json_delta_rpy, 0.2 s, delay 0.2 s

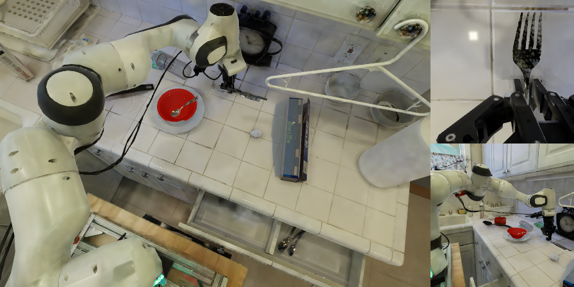R 707 -6 22, 0 -13 -99, 100 4 -1, 18. Camera 166 -173 811, 35 15 -93, 40 -92 0

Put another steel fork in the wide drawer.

{"arm": {"grip": 0.18}}
